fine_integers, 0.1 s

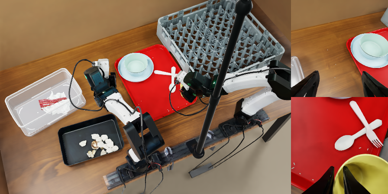R 240 -70 91, 62 20 -76, 46 -88 14, 11. L 383 252 214, 80 -29 -52, -34 -94 0, 59. Camera -374 388 1282, 47 -20 -86, -41 -91 0
24030,-7021,9081,-28102,-7645,-10741,1078,38335,25187,21442,25634,-4578,14355,5878

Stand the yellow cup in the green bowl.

25923,-5388,15749,-27587,-7363,-11451,0,37220,24415,20953,25035,-5321,14167,5964
